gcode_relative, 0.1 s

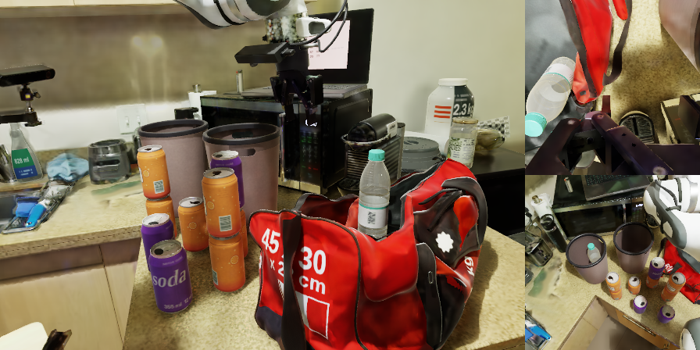R 685 29 288, 16 -3 -99, 11 99 -1, 66. Camera 95 -487 438, 63 70 -33, 73 -68 -5

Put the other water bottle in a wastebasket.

G91 G1 X8.1 Y-25.9 Z-4.0 A-0.2 B-0.8 C1.3 S66.2
